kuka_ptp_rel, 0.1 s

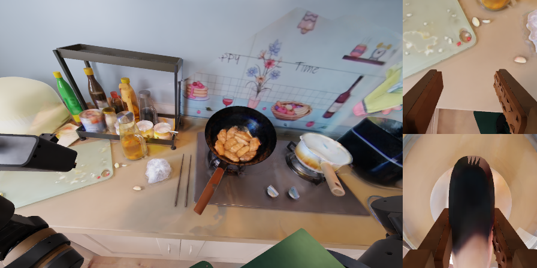R joints 134 56 -13 96 -18 41 -12, 28 -869 67, 11 -13 -99, -97 -23 -8, 20. L joints -153 -124 131 -124 10 153 -23, 488 179 203, 44 -16 -88, -34 -94 1, 32. Base. Head -24 42. Camera 183 -20 513, 67 -37 -65, -39 -91 12

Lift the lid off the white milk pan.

R: GRIP(32.7)
L: GRIP(31.6)
